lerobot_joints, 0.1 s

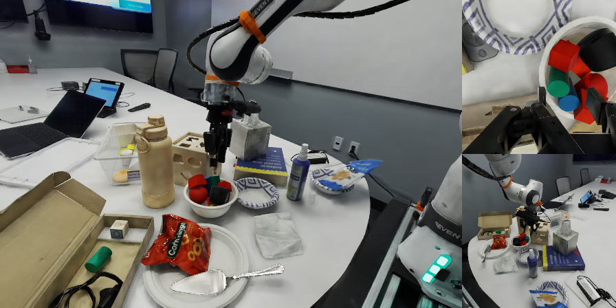R joints -16 22 29 -120 0 133 -11, 526 150 124, -17 15 -97, -36 91 21, 48. Camera 75 565 446, 63 -65 -43, -70 -71 6
{"j1.pos": -16.0, "j2.pos": 22.3, "j3.pos": 29.1, "j4.pos": -120.1, "j5.pos": 0.0, "j6.pos": 133.1, "j7.pos": -11.1, "grip.pos": 54}

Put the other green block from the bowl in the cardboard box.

{"j1.pos": -15.7, "j2.pos": 24.2, "j3.pos": 28.6, "j4.pos": -121.1, "j5.pos": -0.8, "j6.pos": 137.0, "j7.pos": -10.6, "grip.pos": 54}
